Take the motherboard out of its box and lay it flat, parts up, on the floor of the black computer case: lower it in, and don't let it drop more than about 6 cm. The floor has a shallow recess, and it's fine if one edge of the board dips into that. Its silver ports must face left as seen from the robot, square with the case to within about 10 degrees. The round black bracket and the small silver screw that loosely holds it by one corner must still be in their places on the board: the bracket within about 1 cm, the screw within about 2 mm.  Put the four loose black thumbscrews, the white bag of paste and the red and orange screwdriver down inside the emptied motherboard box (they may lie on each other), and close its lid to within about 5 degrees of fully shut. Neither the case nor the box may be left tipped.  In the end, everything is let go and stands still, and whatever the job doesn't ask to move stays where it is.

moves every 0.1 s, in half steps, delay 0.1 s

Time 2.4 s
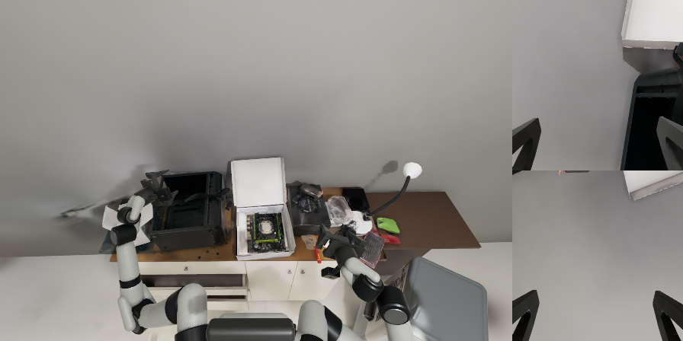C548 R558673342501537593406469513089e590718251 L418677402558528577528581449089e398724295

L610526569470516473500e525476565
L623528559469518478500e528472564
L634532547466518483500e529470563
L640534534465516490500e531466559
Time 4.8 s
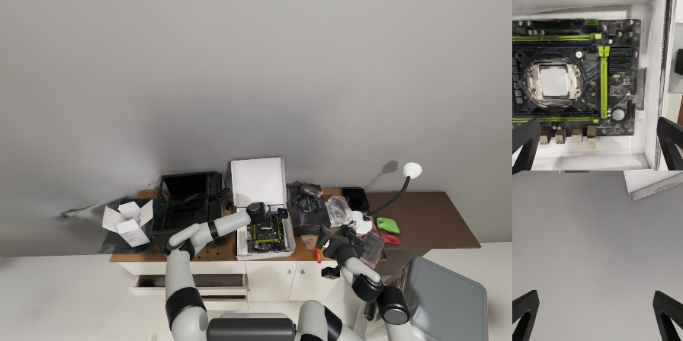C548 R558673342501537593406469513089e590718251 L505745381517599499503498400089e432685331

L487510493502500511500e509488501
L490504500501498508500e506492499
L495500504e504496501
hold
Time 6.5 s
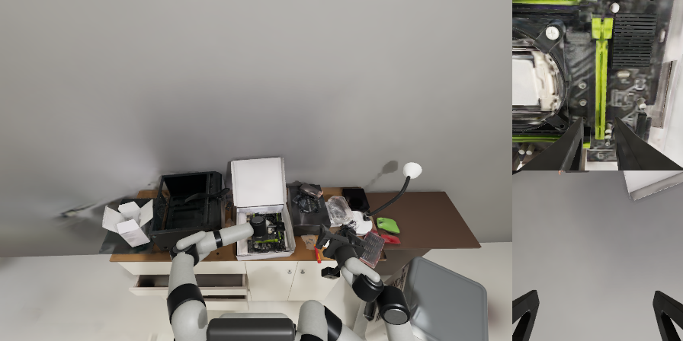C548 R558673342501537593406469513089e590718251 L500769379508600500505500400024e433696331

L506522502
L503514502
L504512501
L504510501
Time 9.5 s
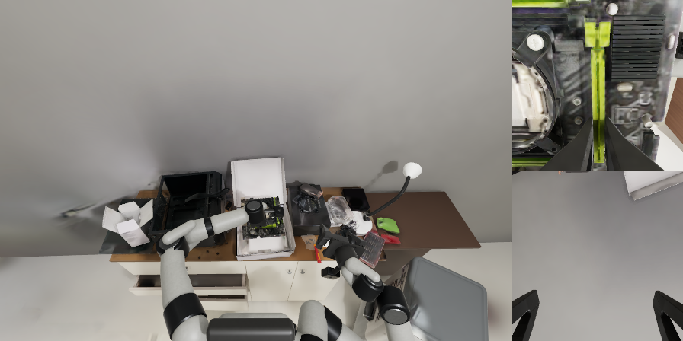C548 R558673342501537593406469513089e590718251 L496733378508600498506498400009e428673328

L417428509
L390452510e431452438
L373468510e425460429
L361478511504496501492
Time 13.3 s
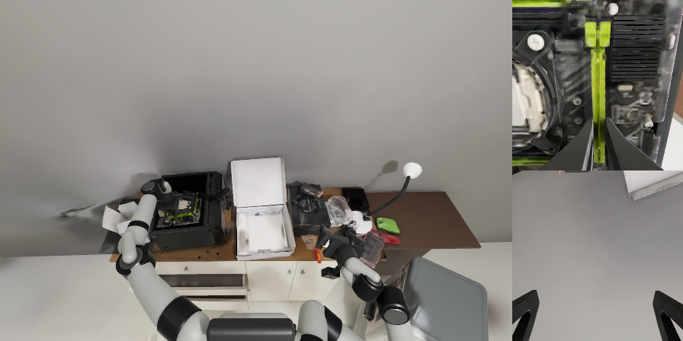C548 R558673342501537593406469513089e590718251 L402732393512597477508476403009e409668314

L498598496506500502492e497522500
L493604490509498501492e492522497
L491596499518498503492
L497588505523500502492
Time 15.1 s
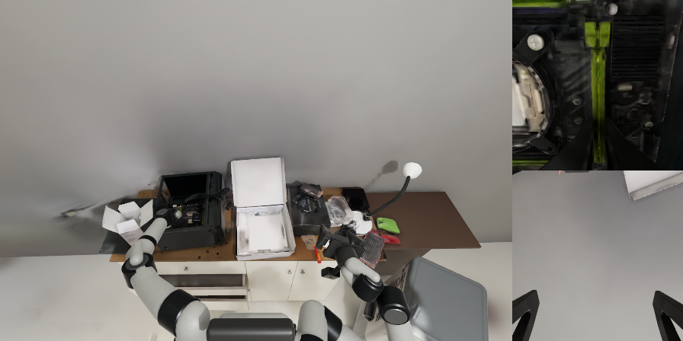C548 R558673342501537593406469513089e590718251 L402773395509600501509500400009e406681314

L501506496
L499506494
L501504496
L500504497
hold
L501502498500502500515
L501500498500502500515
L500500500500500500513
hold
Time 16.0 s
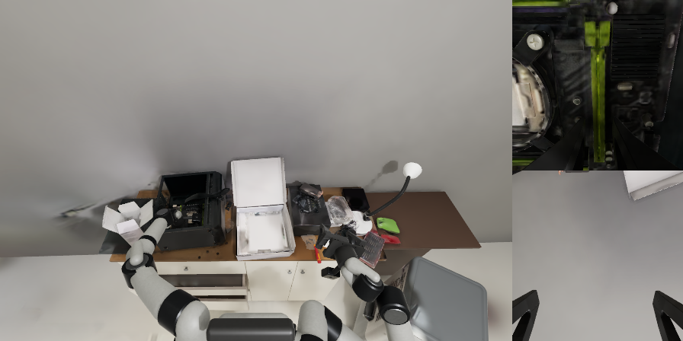C548 R558673342501537593406469513089e590718251 L402773396509600501509500400021e406681314

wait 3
L499484502
L498470503
L491430506
L481396506
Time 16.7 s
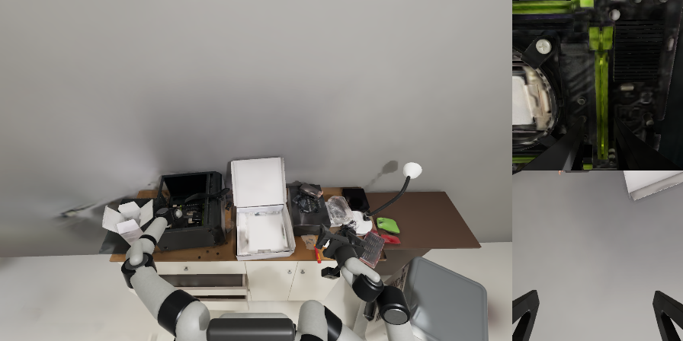C548 R558673342501537593406469513089e590718251 L403769396509600501508500400022e405678313

L474374509502500501500
L477372505500504500500
L487378501499518504500
L492382497501530508500
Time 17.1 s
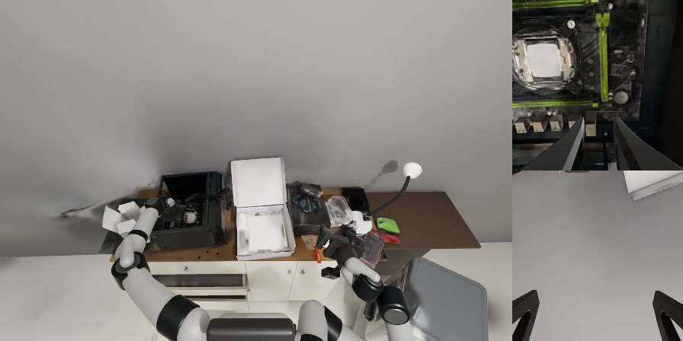C548 R558673342501537593406469513089e590718251 L400745398508600501502500400022e405669310

L492396487502536511500
L495404479502542511500
L502430462502544514500
L507450449507542515500
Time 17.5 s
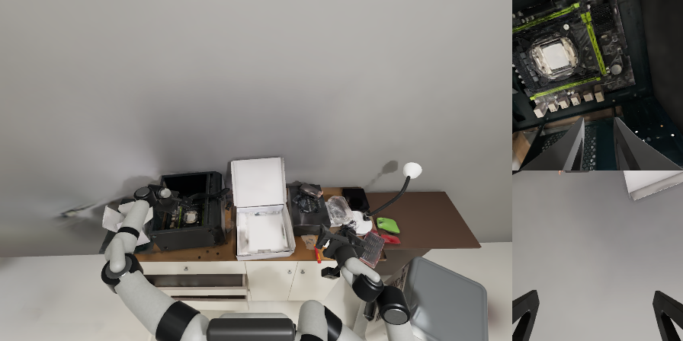C548 R558673342501537593406469513089e590718251 L401727394501600502472502404022e403661302

L514478422510546517500
L518494407512550518500
L521498395514554518500
L523496396517556517500
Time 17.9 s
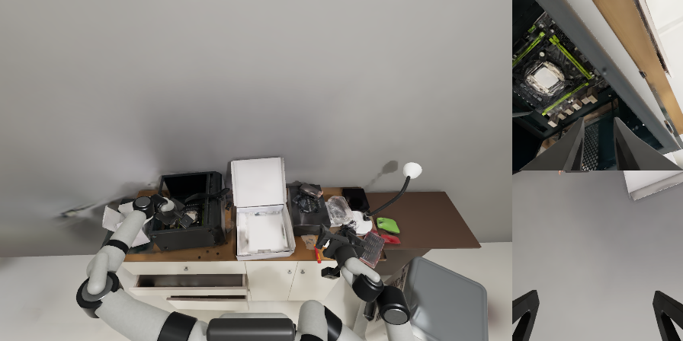C548 R558673342501537593406469513089e590718251 L406726379492599509441503419022e400655289

L523508406514552515500
L523518420512548514500
L526542443509544509500
L528560458505540506500
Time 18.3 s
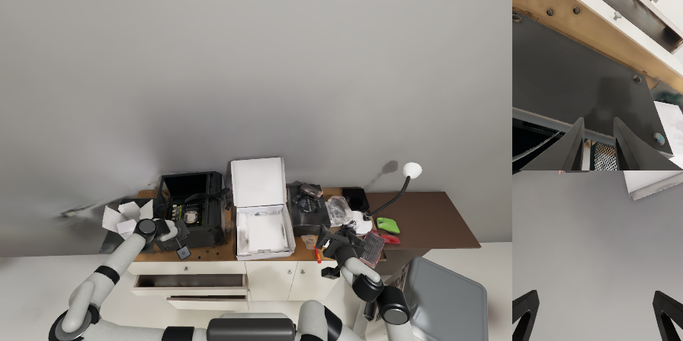C548 R558673342501537593406469513089e590718251 L413731360488596524413502451022e397652272

L527590480500538503500
L535616488496540499500
L535630493493540500500
L537626500496538499500
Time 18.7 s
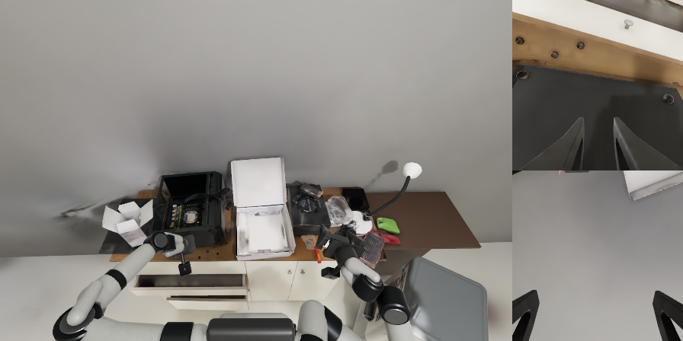C548 R558673342501537593406469513089e590718251 L420751358494596527402500479022e397656277

L525610510497524498500
L516602516497514498500
L504574518498506499500
L502550514
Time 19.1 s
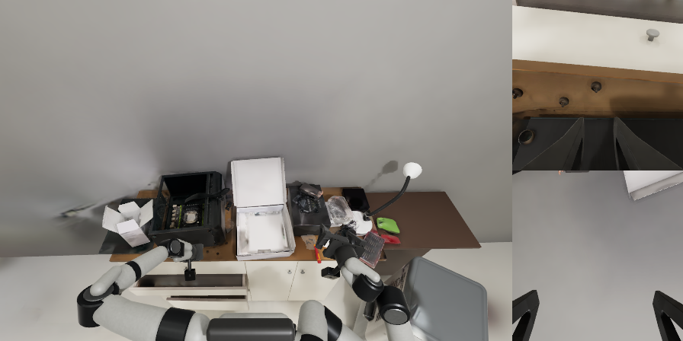C548 R558673342501537593406469513089e590718251 L423771360499597525400501491022e396663289

L501524508
L501508508
L501500506
L501500506
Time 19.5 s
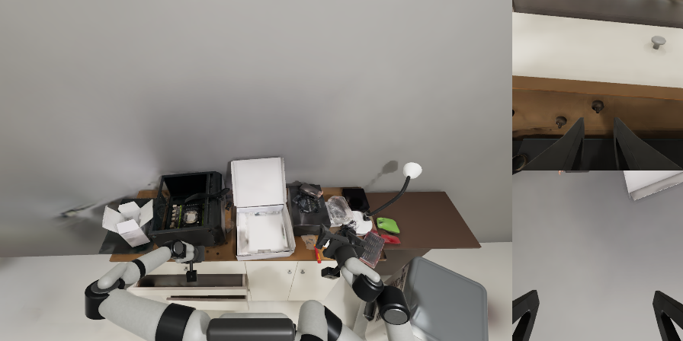C548 R558673342501537593406469513089e590718251 L423773361499597525400501491022e397665292

L499500504
L499500504
hold
hold
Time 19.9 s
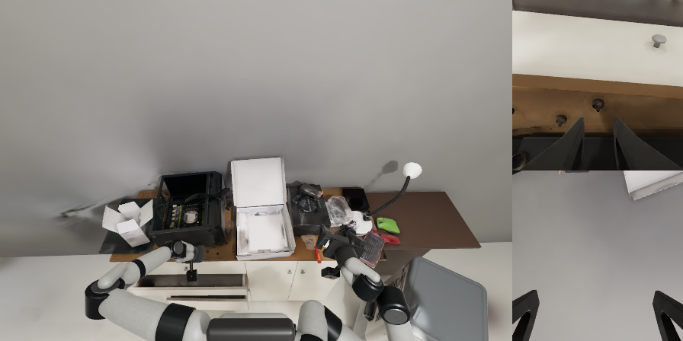C548 R558673342501537593406469513089e590718251 L423773361499597526400501491022e397666293

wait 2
L498508506
L499518512
L499522509
L502522504
L500518503
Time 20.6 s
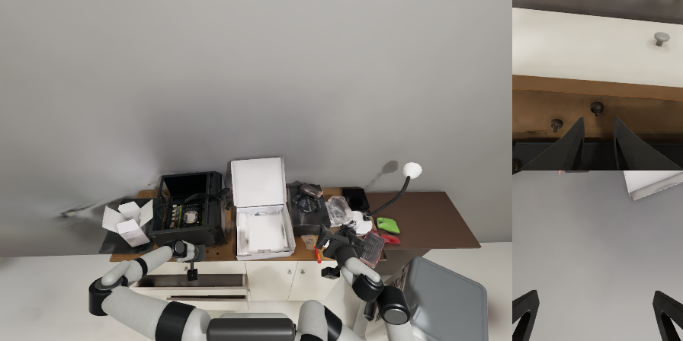C548 R558673342501537593406469513089e590718251 L423777363498597526400501491022e397667295

L500514503
L501508498
L500506500
L500504500
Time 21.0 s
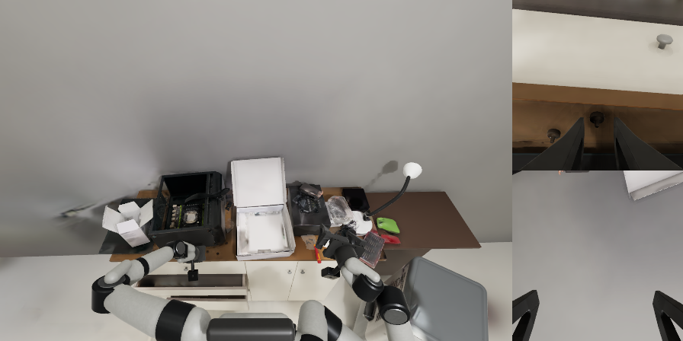C548 R558673342501537593406469513089e590718251 L423779363499597526400501491022e397669296

L500504500
L500502500500500500478
L500502500500500500478
L500500500500500500491
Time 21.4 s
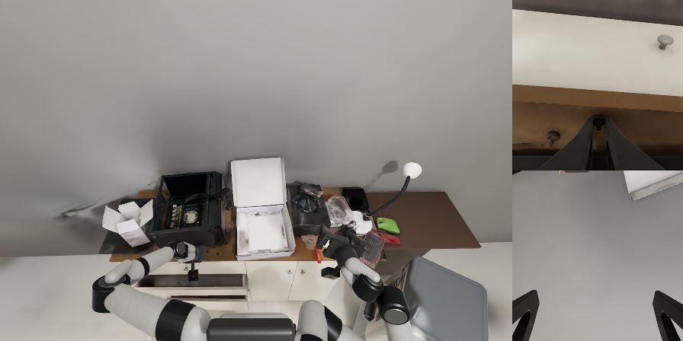C548 R558673342501537593406469513089e590718251 L423779363499597526400501491006e397669296

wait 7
L499486494500500500506
L501472491
L508448486
L512432484
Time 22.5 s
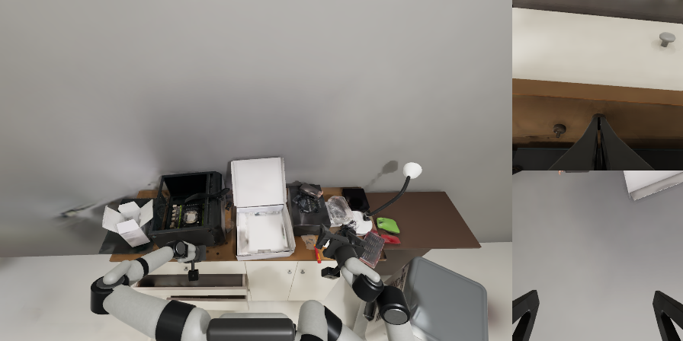C548 R558673342501537593406469513089e590718251 L424775362500597526400502492002e397667294

L533438492
L553450501
L591456506
L616454514
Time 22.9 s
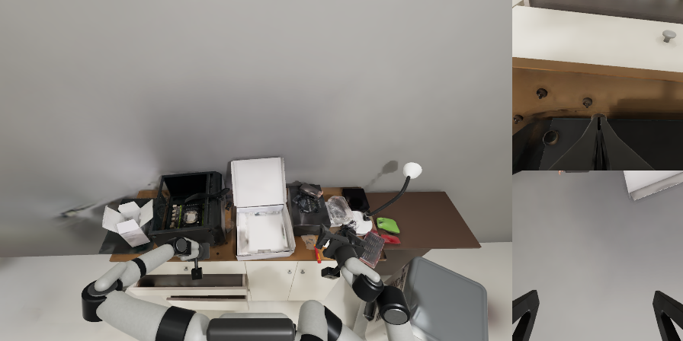C548 R558673342501537593406469513089e590718251 L434765360498597524401501490002e398662293

L633448524
L627450525
L621458540499502502500
L617466557
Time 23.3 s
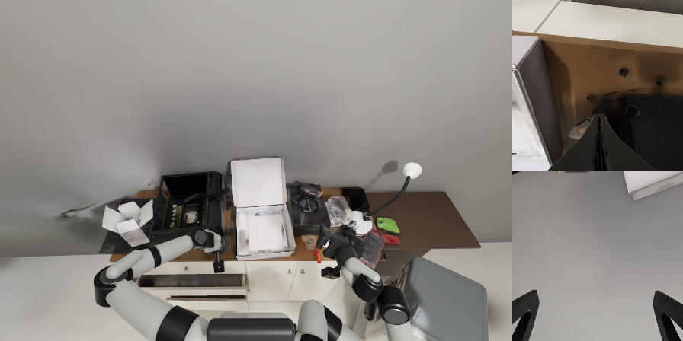C548 R558673342501537593406469513089e590718251 L456757365499597525400501491002e403662301

L602480581496500502500
L591494590492498501500
L585506591490498500500
L587506585490500500500
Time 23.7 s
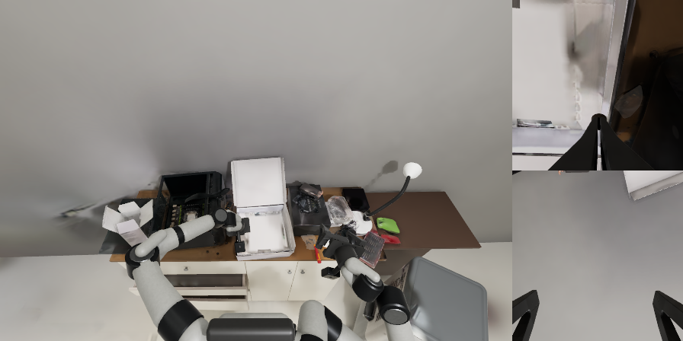C548 R558673342501537593406469513089e590718251 L475752384498597523401501488002e416667317

L573518567491502499500
L559528552493502500500
L534558532494502501500
L520578524
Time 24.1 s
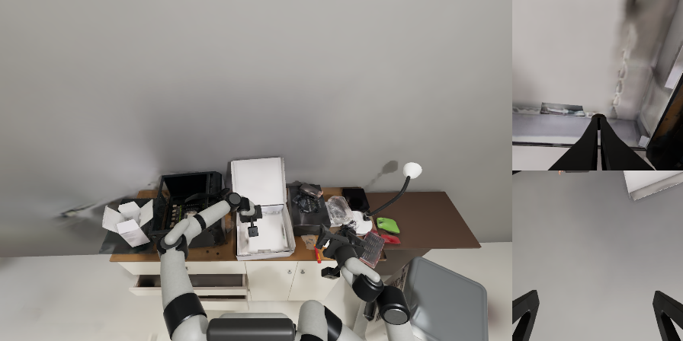C548 R558673342501537593406469513089e590718251 L487755399498598519401501487002e430677329

L512584511
L510580507
L512552501
L510532497
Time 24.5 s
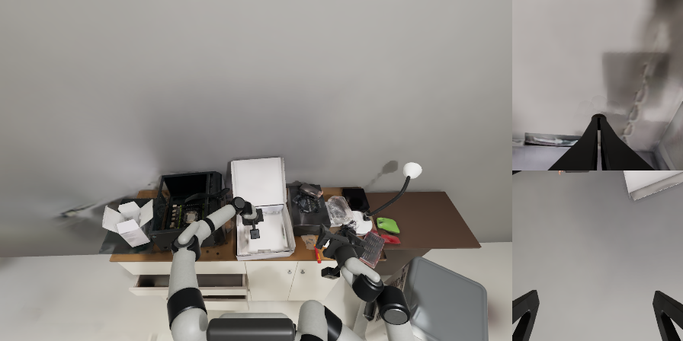C548 R558673342501537593406469513089e590718251 L488772402497598518401500487002e437687332

L507512497
L506502499
hold
hold
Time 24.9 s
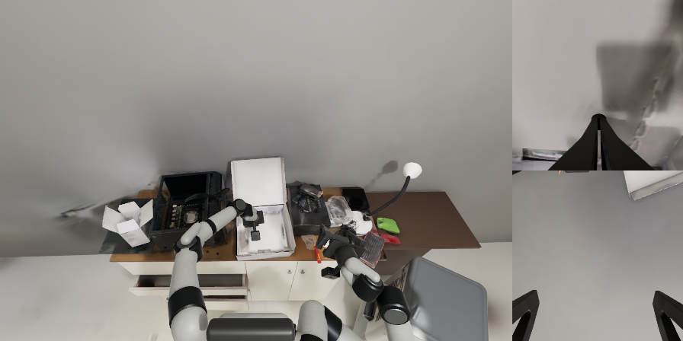C548 R558673342501537593406469513089e590718251 L489774402498598518401501488002e438688333

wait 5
L500500500500500500520
L500500500500500500520
L500500500500500500513
hold
hold
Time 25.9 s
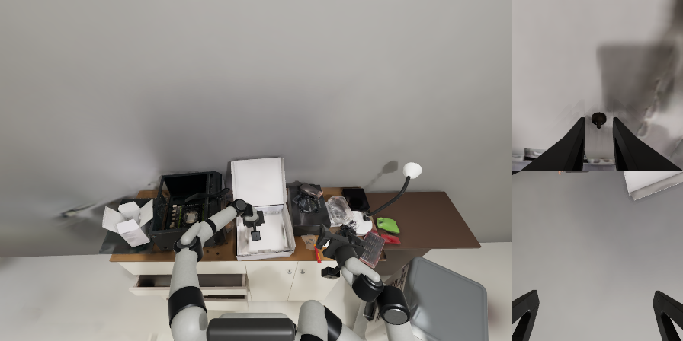C548 R558673342501537593406469513089e590718251 L489774402498598518401501488021e438688333

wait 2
L500484497
L501466496
L497432488
L481402489
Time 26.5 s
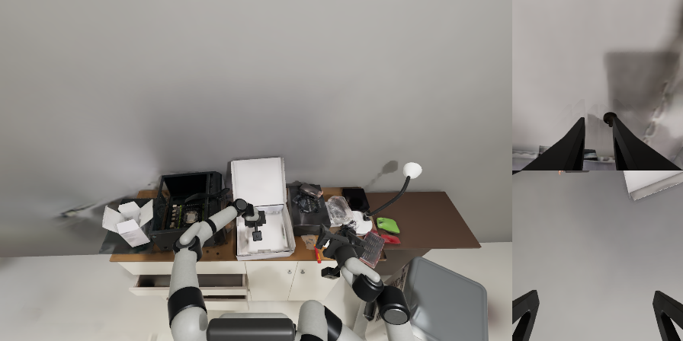C548 R558673342501537593406469513089e590718251 L492768399501599516401503489021e435685332

L463410476504498505500
L451430465505498506500
L428464439505498506500
L414482421507498505500
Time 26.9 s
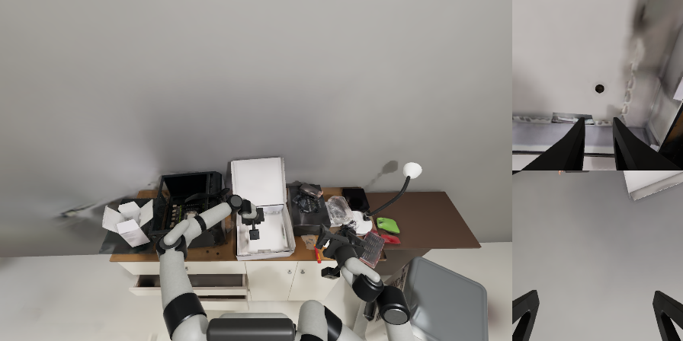C548 R558673342501537593406469513089e590718251 L488754392500598519400502492021e427675327

L403492408508498503500
L399492408510496503500
L389502421509496501500
L381510437507496500500
